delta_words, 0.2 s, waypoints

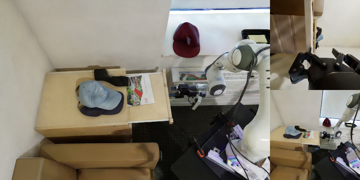R 221 1190 598, -100 -1 -5, 1 -100 1, 88. Camera 1196, 0 89 46, 100 0 0

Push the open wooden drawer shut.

R left 39 down 5 tipright 1 close 1
